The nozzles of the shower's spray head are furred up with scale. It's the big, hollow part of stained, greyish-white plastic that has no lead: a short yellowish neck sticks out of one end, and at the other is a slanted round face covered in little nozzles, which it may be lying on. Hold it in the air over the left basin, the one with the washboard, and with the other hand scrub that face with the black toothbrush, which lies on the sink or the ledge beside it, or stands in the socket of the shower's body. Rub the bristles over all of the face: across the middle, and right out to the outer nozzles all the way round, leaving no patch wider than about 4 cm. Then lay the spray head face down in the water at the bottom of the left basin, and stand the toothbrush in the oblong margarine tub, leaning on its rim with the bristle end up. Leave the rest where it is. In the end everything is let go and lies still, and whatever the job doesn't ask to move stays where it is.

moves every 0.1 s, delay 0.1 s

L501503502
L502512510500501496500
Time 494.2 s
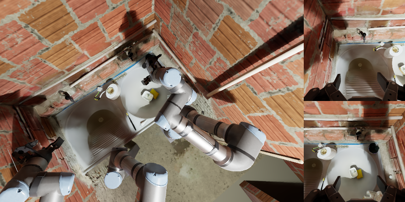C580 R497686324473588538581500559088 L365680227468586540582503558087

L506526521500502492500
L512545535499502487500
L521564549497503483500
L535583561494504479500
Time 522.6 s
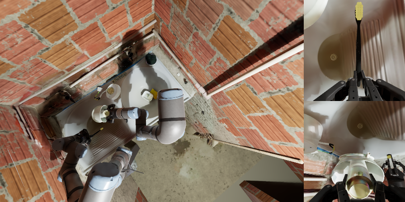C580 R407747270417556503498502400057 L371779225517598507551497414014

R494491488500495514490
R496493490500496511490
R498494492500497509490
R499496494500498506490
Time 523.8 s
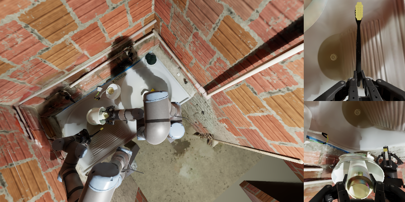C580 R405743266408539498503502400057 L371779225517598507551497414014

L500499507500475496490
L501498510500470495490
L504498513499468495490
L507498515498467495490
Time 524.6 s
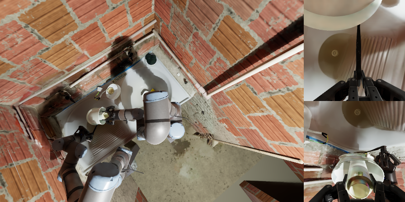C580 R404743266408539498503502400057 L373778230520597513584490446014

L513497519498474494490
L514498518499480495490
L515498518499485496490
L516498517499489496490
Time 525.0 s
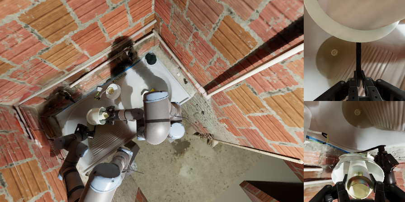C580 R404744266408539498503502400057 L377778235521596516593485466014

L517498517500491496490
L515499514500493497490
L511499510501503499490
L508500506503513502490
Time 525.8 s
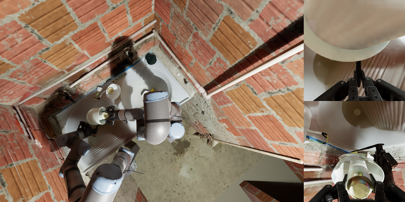C580 R404743266408539498503502400057 L381777239523596517591485461014

L483501486504514504490
L482501485503511504490
L481500485503509503490
L481500485503507503490
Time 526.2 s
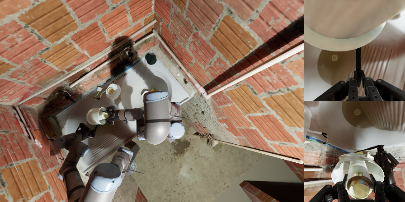C580 R404743266408539498503502400057 L377777236522596517585490448014

L481500486502502502490
L481500486502497501490
L480499486501492500490
L483499488501491499490
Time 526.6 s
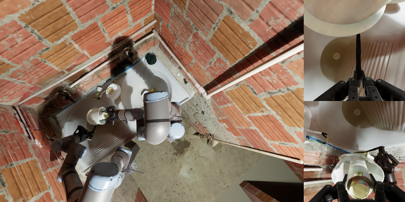C580 R404743266408539498503502400057 L373777232521596519584492446014

L488499493500485497490
L493498498499479495490
L500498505498477494490
L506498511498477494490
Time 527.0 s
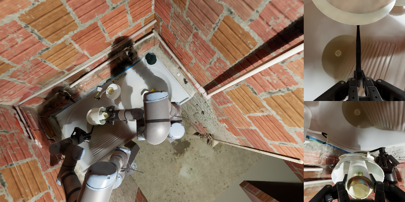C580 R404743266408539498503502400057 L370777230520596521589491456014

L510498515498478493490
L511498516498482494490
L513498516499486495490
L514498516499489496490
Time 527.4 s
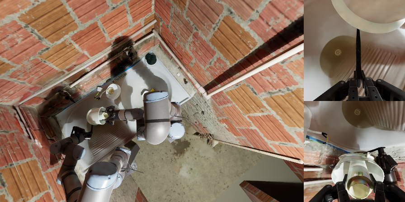C580 R404743266408539498503502400057 L371777233521595523595485473014

L516498517499492496490
L517498517499493496490
L518498518499493496490
L515498515500495497490
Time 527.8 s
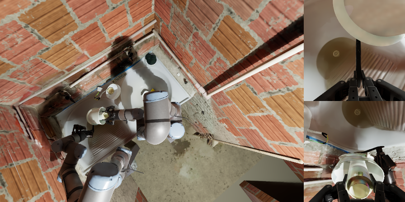C580 R404743266408539498503502400057 L374776237523594524596482480014

L515498515500498498490
L516499514501501499490
L517499514501504499490
L516499513501505500490
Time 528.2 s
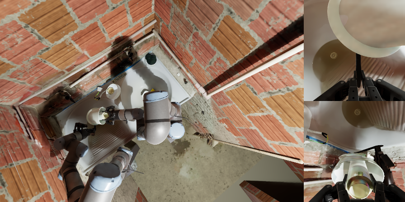C580 R404743266408539498503502400057 L379776241524594524596479483014

L514500510502512502490
L512500507503518504490
L506501502505525506490
L500501498506529508490
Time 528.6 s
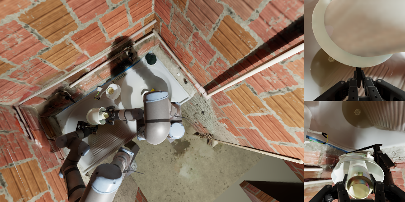C580 R404743266408539498503502400057 L382776243525594524595480477014

L494501494507531509490
L490501492508532509490
L485500490509532509490
L482500489510531509490
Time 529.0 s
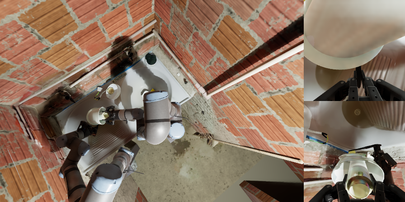C580 R404743266408539498503502400057 L382776242525594523586489451014

L485500491508524507490
L484499491508520506490
L483499491507517506490
L481499490507516506490
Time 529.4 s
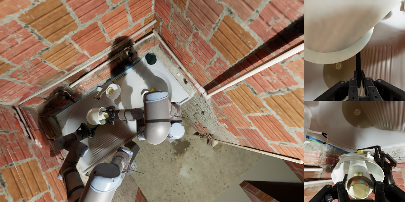C580 R404743266408539498503502400057 L378776240524594524574499433014

L482499490507514505490
L481498490506510504490
L481498489505507504490
L480498488505504503490
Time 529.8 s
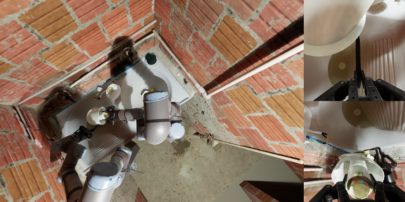C580 R404743266408539498503502400057 L374776237523594527565505425014

L480498487504502503490
L481499488504501502490
L481499487503499502490
L481499486502496501490
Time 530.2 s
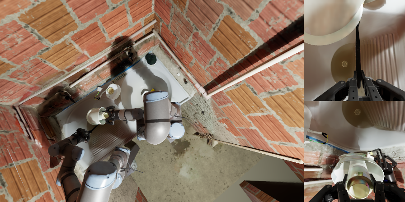C580 R404743266408539498503502400057 L369775234522593530563510423014

L481499485502494500490
L481499485501492500490
L484499487501493500490
L484499486500489498490
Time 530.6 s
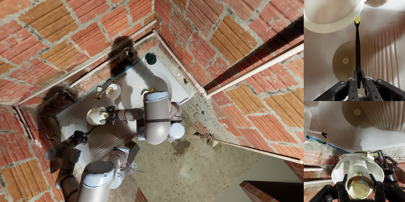C580 R404743266408539498503502400057 L365775231520593532566511426014

L484499486499485497490
L485499486499483496490
L487499488498478494490
L489499490497475492490
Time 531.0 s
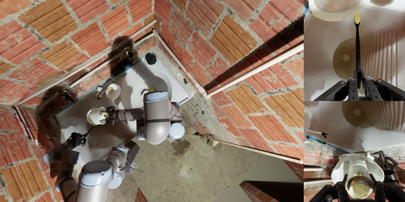C580 R404743266408539498503502400057 L361775228518592533574509434014

L495499497496472490490
L500499503496470489490
L505499509496472489490
L509498514496474489490
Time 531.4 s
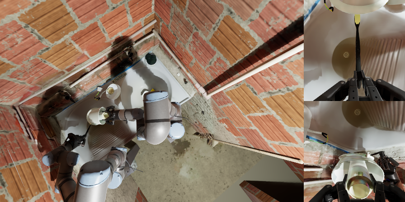C580 R404743266408539498503502400057 L359775226518592535586503449014

L512498517497477489490
L510498515497482492490
L511498516498486493490
L512498516498488493490
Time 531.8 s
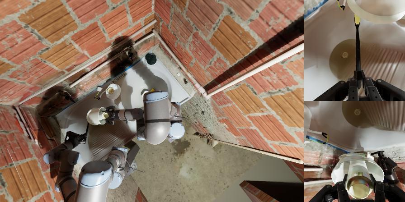C580 R404743266408539498503502400057 L362774230519592535595492470014

L514498517499489494490
L515498518499489493490
L515498519499490493490
L516498519499491494490
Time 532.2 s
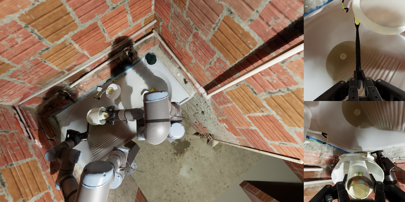C580 R404743266408539498503502400057 L365774234520591536597487479014

L517498519499493494490
L517498518499494495490
L517498518499495495490
L518498518499495495490
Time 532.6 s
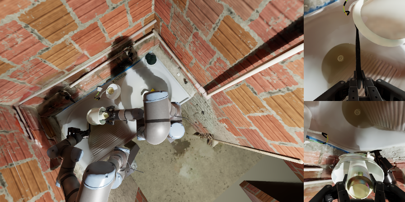C580 R404743266408539498503502400057 L369774238522590537597482486014

L514498514500496496490
L514498514500498497490
L515498514500500498490
L517498515500502498490
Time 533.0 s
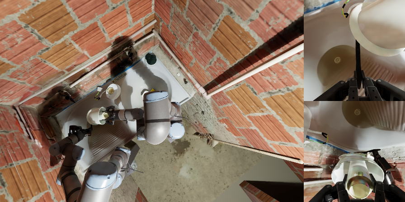C580 R404743266408539498503502400057 L373773242524590537597478489014

L518499515500503499490
L519499515501508501490
L520499514502513503490
L516499511503513503490
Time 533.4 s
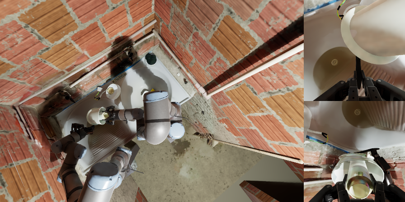C580 R404743266408539498503502400057 L377773245526589536596477486014

L512500508504518506490
L509500505505522508490
L504501502507526510490
L501501499508529511490
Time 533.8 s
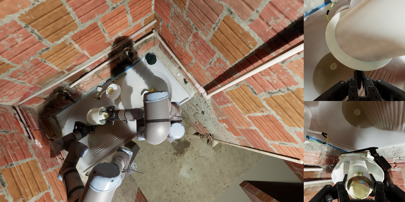C580 R404743266408539498503502400057 L380773247528589535594482472014

L496500497509530512490
L493500496509530513490
L489500494510530513490
L486499494511530514490
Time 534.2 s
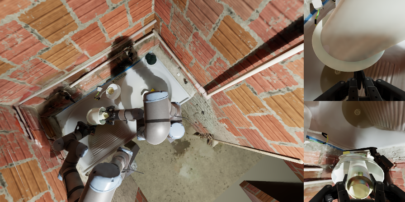C580 R404743266408539498503502400057 L380773247527590535586494449014

L483498494512528514490
L482497494513526513490
L484497495511521511490
L484497495510518510490
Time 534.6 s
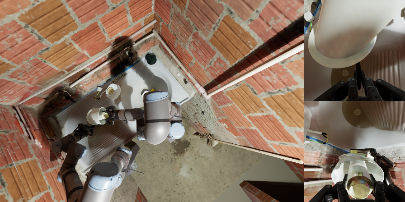C580 R404743266408539498503502400057 L376773246526589537571509430014

L485497495509515508490
L486496496508513508490
L486496496508511507490
L488497496507510506490
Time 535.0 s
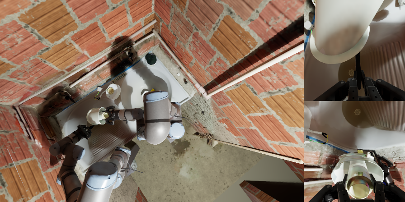C580 R404743266408539498503502400057 L373772245525588540561518423014

L488497497506508505490
L489497497505506505490
L490497497505505504490
L491497497504504504490
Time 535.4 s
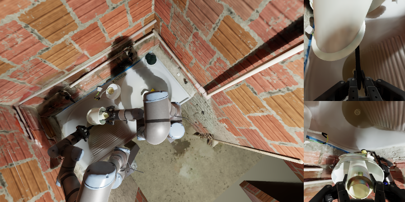C580 R404743266408539498503502400057 L370771244524587544553526419014

L492498498504503503490
L493498498503503503490
L494498498503503502490
L494498498503502502490
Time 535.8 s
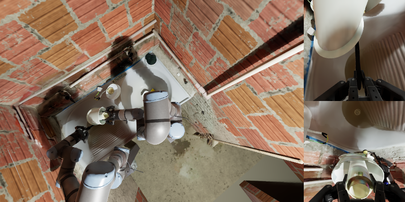C580 R404743266408539498503502400057 L368770243523586546550530419014

L495498498502502502490
L495498498502502502490
L495499499502502502490
L495499499502502502490
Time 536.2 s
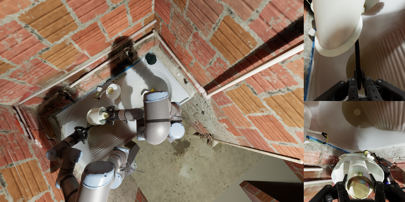C580 R404743266408539498503502400057 L367770243522585547548532419014

L495498499502502502490
L495498499
L495499499
L495499499502501501490
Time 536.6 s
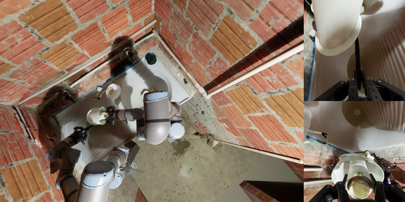C580 R404743266408539498503502400057 L366770242522585548546534418014

L496499499502501501490
L496499499502502502490
L496499499
L497499499
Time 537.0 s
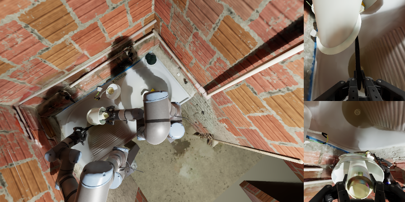C580 R404743266408539498503502400057 L365769242521585549545536418014

L498499499
hold
hold
hold
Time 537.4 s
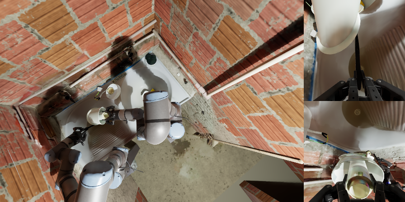C580 R404743266408539498503502400057 L364769242521584549544537418014

hold
L501499500500501501490
L506496501497504503490
L513491501493510506490
L522483502489517510490
L530474501484524515490
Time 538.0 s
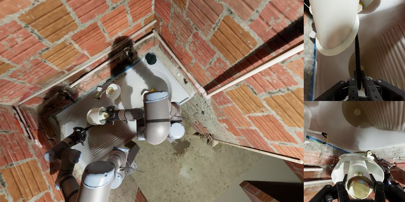C580 R404743266408539498503502400057 L366768242521586547540536416014

L538463499480530520490
L543451496477535525490
L547438492476539530490
L549424487475542534490
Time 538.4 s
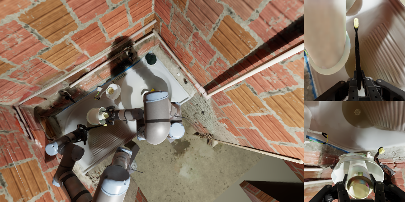C580 R404743266408539498503502400057 L374761242516595529514526405014

L551411482475543538490
L551398476476544541490
L551386470478543543490
L538409475484533534490
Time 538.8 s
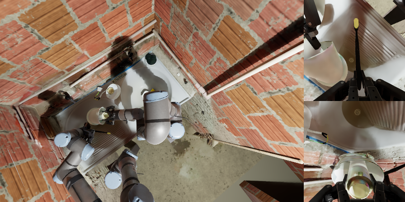C580 R404743266408539498503502400057 L386741238492599506474504403014

L537404470486531534490
L535399464488529535490
L536390457490530537490
L535385450491529538490
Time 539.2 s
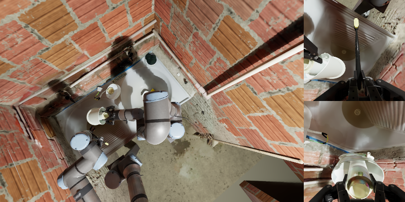C580 R404743266408539498503502400057 L394720232467594500453484413014

L526410459494522529490
L523415457496520528490
L519421456497517525490
L517426456498516524490
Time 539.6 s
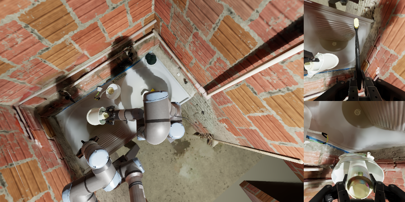C580 R404743266408539498503502400057 L402693220440580505442461428014

L514435460499514521490
L510450468500510516490
L506467479500507510490
L503481487500504506490
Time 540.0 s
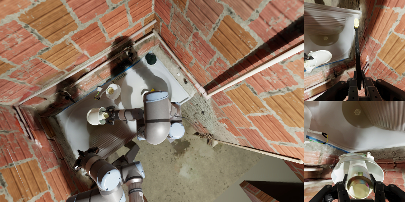C580 R404743266408539498503502400057 L406677211428568512442450436014

L501490493500502503490
L500495497
L500498499
hold
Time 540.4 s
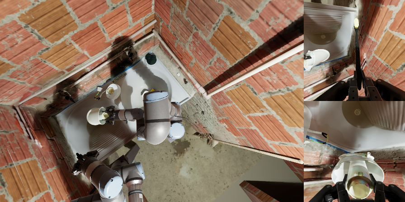C580 R404743266408539498503502400057 L406674209426566514442448437014

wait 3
R499502500
R493508498498501497490
R485518496495503494490
R475529492491505489490
R466541489487508485490
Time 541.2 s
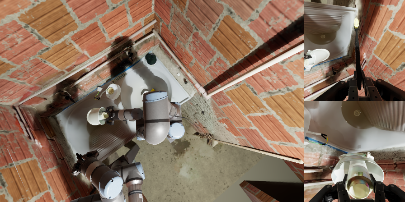C580 R404744266409540498503501400057 L406673208426565514442448437014

R458552485485511481490
R453561481483514477490
R450569478482517474490
R450574475482520472490
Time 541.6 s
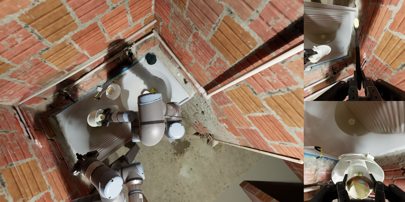C580 R395755263415552499495490401057 L406673208426565514442448437014

R452578472483523470490
R456579470484526469490
R461578469487528469490
R467576469490529470490
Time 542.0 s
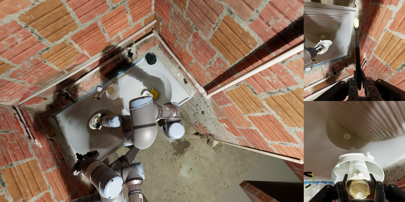C580 R382775256432573503472478407057 L406673209426565514442448437014

R473571469493530471490
R479565470496530473490
R484559471499529475490
R489551474502528478490
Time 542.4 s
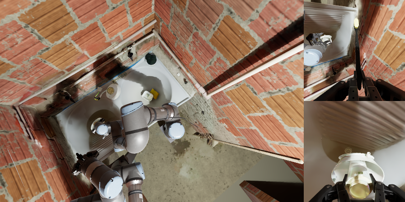C580 R375793249454588512445482418057 L406673209426565514442448437014

R493543476504526481490
R497536479505523484490
R499528482505520486490
R500521486505516489490
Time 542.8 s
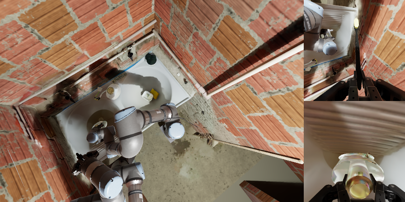C580 R373804243473594521427495432057 L406673209426565514442448437014

R500515490504511492490
R500509494503507495490
R500505496502504498490
R500503498
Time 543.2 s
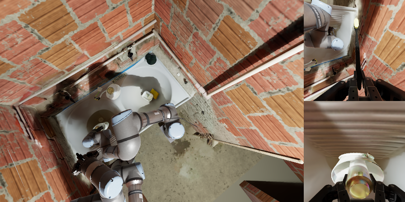C580 R373808240483595527420503441057 L406674209426565514442448437014

R500502499
hold
hold
hold
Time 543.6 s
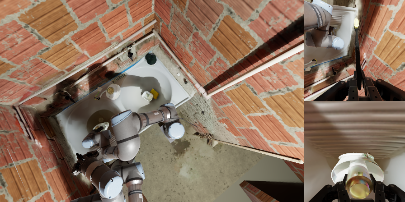C580 R373808240484595528419503442057 L406674209426565514442448437014

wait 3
R501501499498500498490
R504505496494499493490
R509509491487499487490
R515511486480499480490
R520508480472500475490
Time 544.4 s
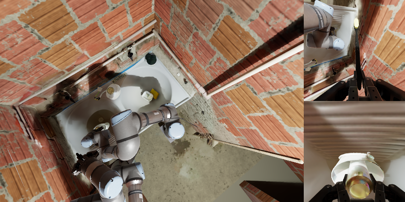C580 R373810239488596524419504441057 L406674209426565514442448437014

R523502476466501472490
R522492473463502472490
R519482473462504475490
R514476476465504479490
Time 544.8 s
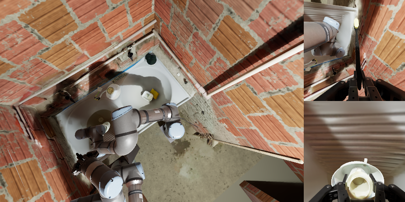C580 R378811233510600498420507440057 L406674209426565514442448437014

R509476482473504484490
R505482488482503490490
R503488493489502494490
R501494497494501497490
